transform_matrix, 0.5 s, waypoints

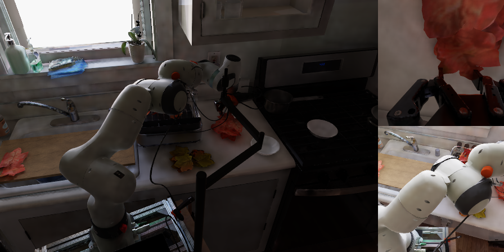R 387 -710 68, 14 -7 -99, 9 99 -6, 51. Camera -635 10 936, 71 -35 -61, -44 -90 1
matrix: -0.986 0.086 0.144 0.387 0.077 0.995 -0.068 -0.710 -0.149 -0.056 -0.987 0.068; gripper: 0.051

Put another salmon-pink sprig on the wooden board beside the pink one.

matrix: -0.987 0.076 0.141 0.309 0.069 0.996 -0.049 -0.628 -0.144 -0.039 -0.989 0.137; gripper: 0.042
